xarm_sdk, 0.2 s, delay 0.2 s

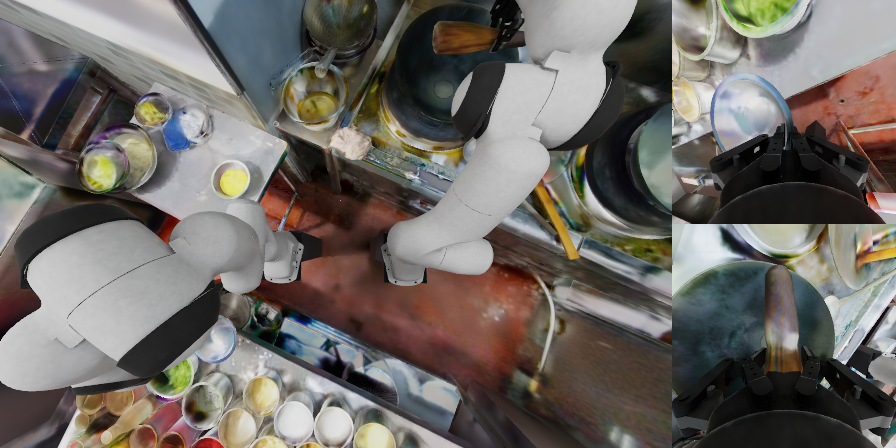R 646 -472 255, -14 -1 -99, -99 -7 14, 54. L -276 495 90, -24 -25 -94, 68 65 -35, 5. Camera -8 -32 864, 12 7 -99, 1 -100 -7
right.set_servo_cartesian([646.2, -472.5, 255.0, 171.7, 0.2, -86.1])
right.set_gripper_position(544)
left.set_servo_cartesian([-275.8, 495.4, 89.8, -159.8, 0.8, 134.1])
left.set_gripper_position(54)

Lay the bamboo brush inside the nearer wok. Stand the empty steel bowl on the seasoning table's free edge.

right.set_servo_cartesian([671.1, -451.4, 208.1, 171.1, -0.1, -79.0])
right.set_gripper_position(147)
left.set_servo_cartesian([-340.9, 488.0, 62.5, -157.9, -0.1, 143.9])
left.set_gripper_position(0)
